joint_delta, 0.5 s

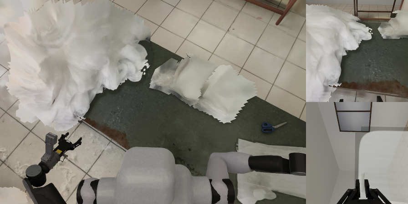R joints 26 16 78 -117 57 0 -38, 46 -793 508, -16 -98 11, -1 -11 -99, 9. L joints 44 17 -58 -119 -13 25 -69, 265 425 214, 76 -31 -57, -39 -92 -1, 70. Camera 5 -8 1332, 38 1 -93, 0 -100 -1

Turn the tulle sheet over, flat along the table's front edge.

R490502497500508491494491
